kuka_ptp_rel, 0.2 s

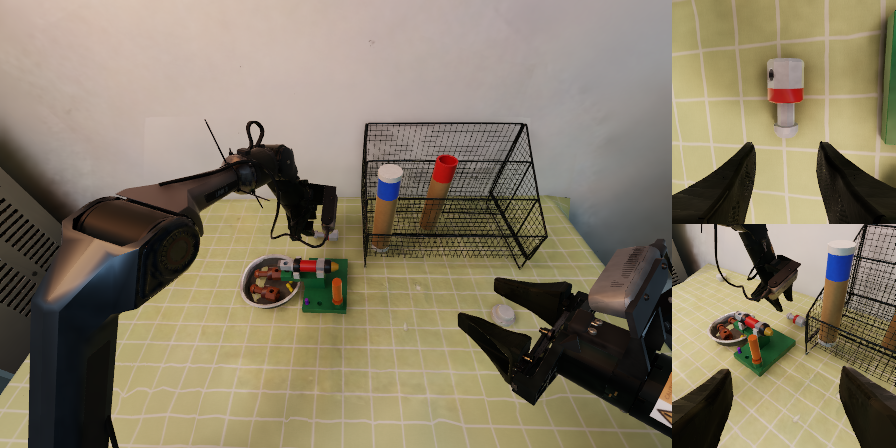R joints 36 28 -17 -5 12 6, 181 -148 239, 72 59 -36, 62 -78 -4, 69. L joints -22 130 -105 -11 53 81, 479 97 64, 24 -19 -95, -96 8 -26, 37. Camera 20 22 548, 69 2 -73, 1 -100 -2

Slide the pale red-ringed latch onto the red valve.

R: GRIP(69.6)
L: PTP_REL {A1 -0.08, A2 2.75, A3 -0.57, A4 -0.33, A5 -2.11, A6 0.44}
L: GRIP(36.3)
